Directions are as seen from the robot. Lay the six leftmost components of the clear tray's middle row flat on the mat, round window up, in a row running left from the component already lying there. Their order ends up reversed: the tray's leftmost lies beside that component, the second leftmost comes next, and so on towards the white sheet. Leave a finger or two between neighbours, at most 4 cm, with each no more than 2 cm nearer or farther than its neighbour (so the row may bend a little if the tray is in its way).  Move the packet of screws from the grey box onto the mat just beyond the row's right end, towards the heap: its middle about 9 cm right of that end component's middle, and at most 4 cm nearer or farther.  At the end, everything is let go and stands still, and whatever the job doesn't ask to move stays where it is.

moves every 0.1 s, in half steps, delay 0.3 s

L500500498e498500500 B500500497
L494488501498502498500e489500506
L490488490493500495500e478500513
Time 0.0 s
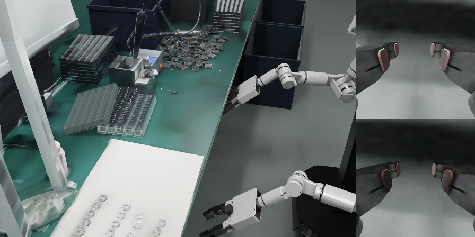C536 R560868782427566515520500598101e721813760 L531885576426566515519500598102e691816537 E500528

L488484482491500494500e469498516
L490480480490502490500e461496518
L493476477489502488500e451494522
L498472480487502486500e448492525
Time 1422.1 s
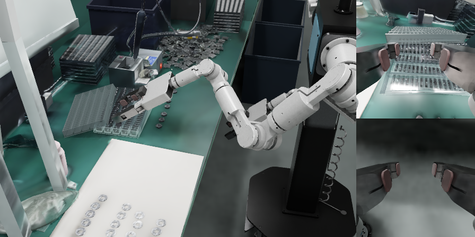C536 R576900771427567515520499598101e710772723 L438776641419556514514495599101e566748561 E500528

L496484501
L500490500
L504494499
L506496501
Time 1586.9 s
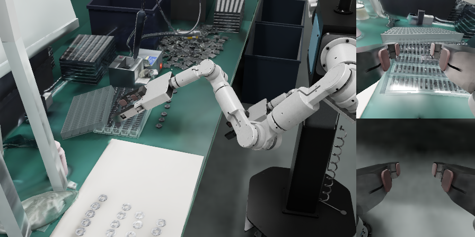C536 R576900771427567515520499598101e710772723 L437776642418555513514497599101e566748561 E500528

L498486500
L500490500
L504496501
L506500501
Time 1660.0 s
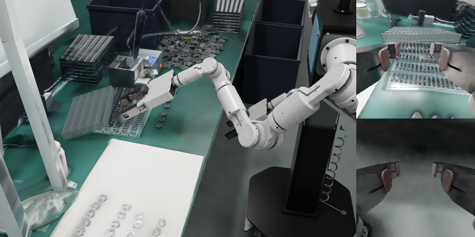C536 R577900771427567515520499598101e710772723 L440775642418555512512496599101e567749563 E500528

L499502496501500494500
L498500498500500492500
L496500501498500492500
L496500501498500492500
L496500501500498492500e476468501
L496498501500498492500e473466499
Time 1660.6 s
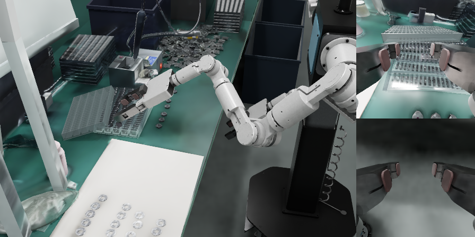C536 R576900771427567515520499598101e710772723 L439775641420559512512497599101e565746564 E500528

L494498499498500492500
L496500501
L498500500
L498502500
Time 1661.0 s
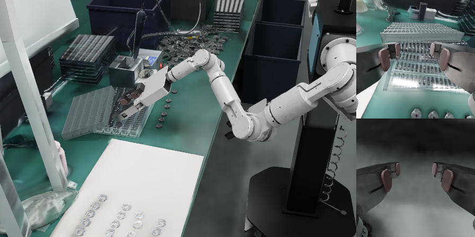C536 R576900771427567515520499598101e710772723 L438775642424564511512496599101e561741565 E500528

Le492492489
Le492492489
hold
L502500500
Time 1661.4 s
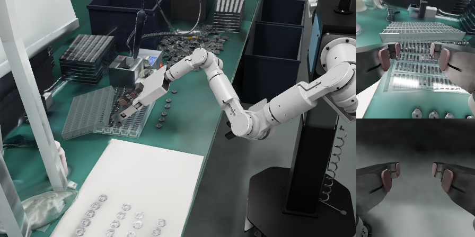C536 R576900771427567515520499598101e710772723 L438775642425565511512496599101e560739565 E500528

L504498499
hold
hold
L498502500
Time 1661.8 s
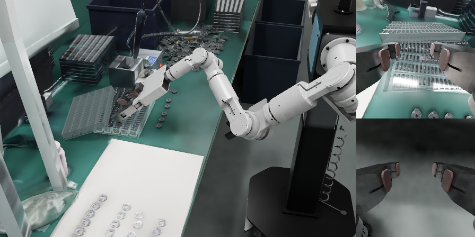C536 R576900771427567515520499598101e710772723 L438775642425565511511496599101e560739565 E500528

L496504501
hold
hold
hold
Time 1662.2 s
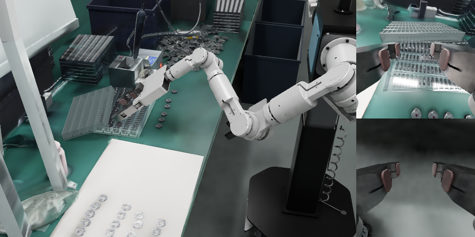C536 R576900771427567515520499598101e710772723 L438775642425565511512496599101e560739565 E500528

L502498500
L504496499
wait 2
L500502500
L498504500
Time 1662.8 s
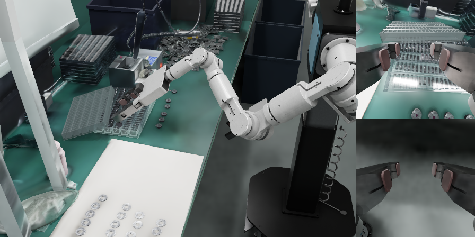C536 R576900771427567515520499598101e710772723 L438775641425565511511496599101e560739565 E500528

hold
hold
hold
L502498500
L502496500
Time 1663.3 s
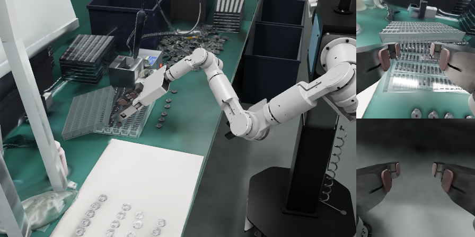C536 R576900771427567515520499598101e710772723 L438775642425565511511496599101e560739565 E500528

hold
hold
L500502500
L498502500
L498502500
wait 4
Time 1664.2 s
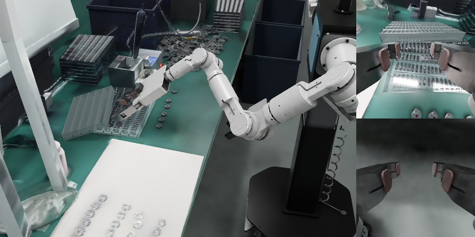C536 R576900771427567515520499598101e710772723 L438775642425565511511496599101e559738565 E500528

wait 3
L500498500
L500494500
L500490500
L498488500
L496488501
L496488501
L498486500
L498486500
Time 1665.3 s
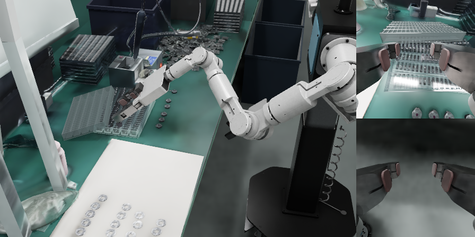C536 R577900771427567515520499598101e710772723 L438775641425565511511496599101e559738565 E500528

L496486501
L500490500501500504500e496498489
L502492498499500506500e500510482
L503496495499502506500
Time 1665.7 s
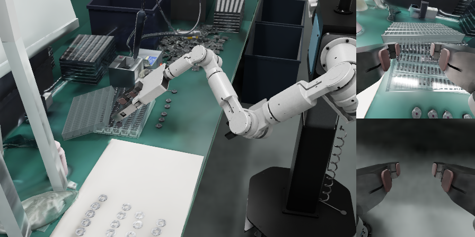C536 R577900771427567515520499598101e710772723 L437772641425565511510496599101e558737564 E500528

L504498497501502506500
L503500493501500506500
L503498495
L504500497499500504500
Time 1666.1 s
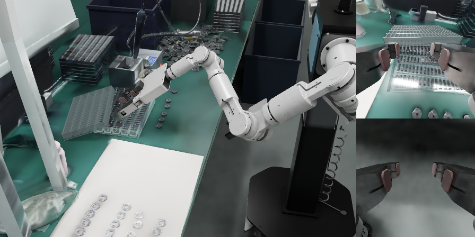C536 R577900771427567515520499598101e710772723 L438772640423563511511496599101e559738563 E500528

L502498498
L503502495501500504500
L503500495501500506500e518526498
L503502495e519526502
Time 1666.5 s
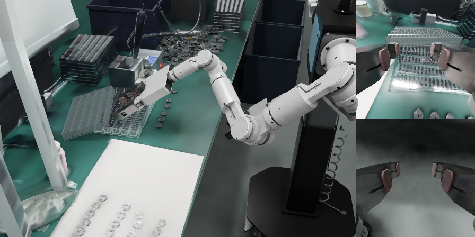C536 R577900771427567515520499598101e710772723 L439772640421560511511496599101e560742561 E500528

L505502497501502504500
L504500497
L504502497498500502500
hold
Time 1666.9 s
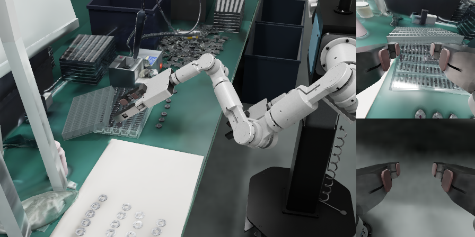C536 R577900771427567516520499598101e710772723 L439771639419557512511495599101e563745560 E500528

hold
hold
hold
L500500502
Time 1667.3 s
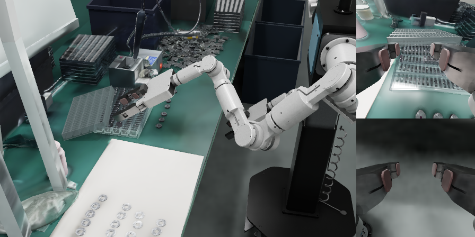C536 R577900771427567515520499598101e710772723 L439772638418556512511496599101e564746559 E500528

L503500504
L503502504
L503502505
L503500505e510510510
L503500505e510510510
L505502507
L503502504
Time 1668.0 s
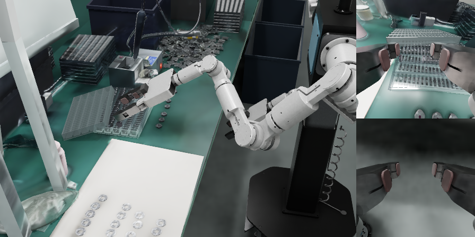C536 R577900771427567515520499598101e710772723 L440771640418556512512496599101e564747560 E500528

L501502504
L501504504
L500504502
hold
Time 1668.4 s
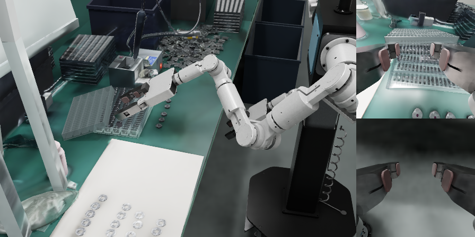C536 R577900771427567515520499598101e710772723 L441772641418556512512496599101e565748562 E500528

hold
hold
hold
L502502502
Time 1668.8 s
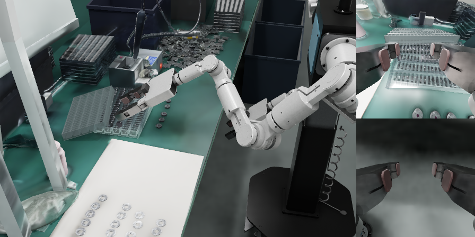C536 R577900771427567515520499598101e710772723 L441773641418556512512496599101e565748562 E500528

L502504502
L502504502
L502504502
L502506502
L500506500
L500504500
L500504500
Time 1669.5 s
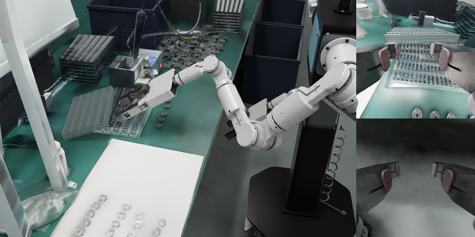C536 R577900771427567515520499598101e710772723 L441774641418556512512496599101e566748562 E500528

L500504500
L500504500
L500506500
Le509508504
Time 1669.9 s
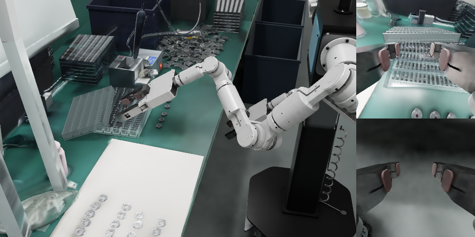C536 R577900771427567515520499598101e710772723 L441774641418556512512496599101e566749562 E500528

L500504500e509508504
L502506500
hold
hold
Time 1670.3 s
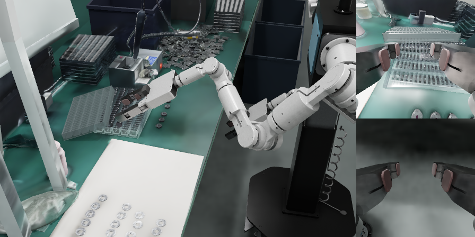C536 R577900771427567515520499598101e710772723 L441775641417555512512496599101e567749562 E500528

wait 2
L500502500
L498502500
L498500500
L496500501
L496502501
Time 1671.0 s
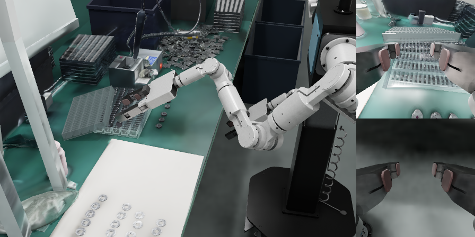C536 R577900771427567515520499598101e710772723 L441775642417555512512496599101e567750562 E500528

L496500501
L496500501
hold
L498502498
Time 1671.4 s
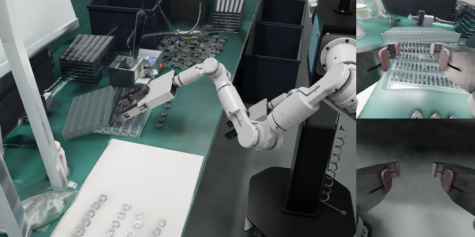C536 R577900771427567515520499598101e710772723 L440775642417555512512496599101e567749563 E500528

hold
hold
hold
hold
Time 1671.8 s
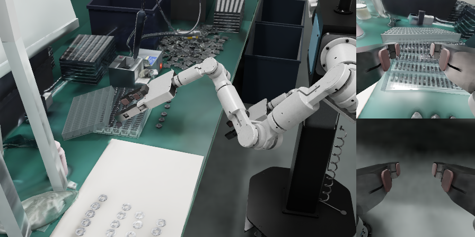C536 R577900771427567515520499598101e710772723 L440775642417555512512496599101e567749563 E500528

hold
L500498500
L500492500
L500490500
L498488500
L498486500
L498484498
L499486496
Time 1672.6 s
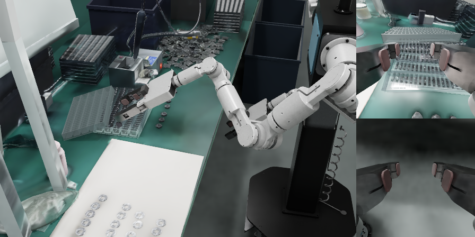C536 R577900771427567515520499598101e710772723 L440775641418556512512497599101e566749563 E500528

L500488492
L501494494
L501498496
L503502495
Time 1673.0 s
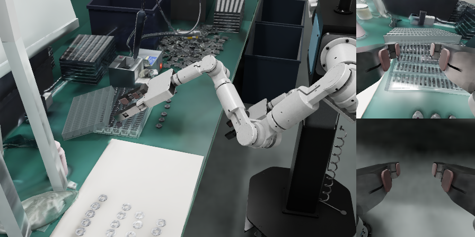C536 R577900771427567515520499598101e710772723 L440773641418556512511496599101e566748563 E500528

L503502495
L503500495
L504500497
L502500500
